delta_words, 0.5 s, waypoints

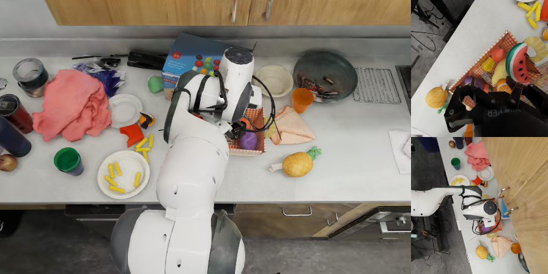R 61 949 517, -6 100 -5, -66 0 75, 88. Camera 1073, 0 89 46, 100 0 0

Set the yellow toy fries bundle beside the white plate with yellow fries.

R right 8 down 61 near 4 tipnear 7 ccw 1 tipleft 11 close 29
